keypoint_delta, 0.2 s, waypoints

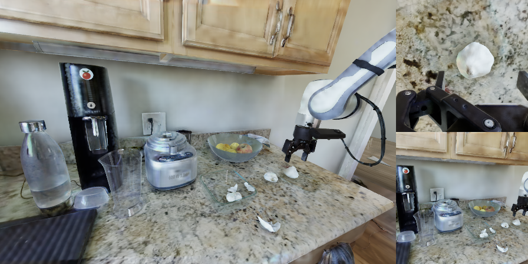R 457 307 582, 0 100 0, -97 0 -23, 88. Camera 389, 2 31 95, 100 -5 0

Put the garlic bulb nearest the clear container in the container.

R499512500500499500500499500
